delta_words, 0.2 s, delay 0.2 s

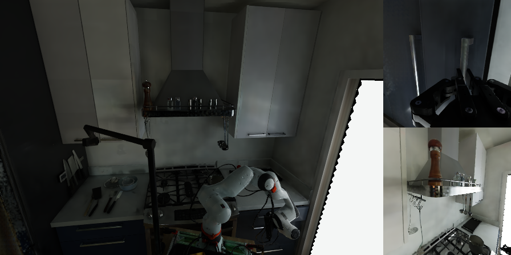R 637 1128 1134, -13 47 87, -5 -88 47, 13. Camera 1051, 0 29 96, 100 -1 0

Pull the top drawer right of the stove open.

R right 16 down 1 near 96 cw 1 tipright 1 close 13
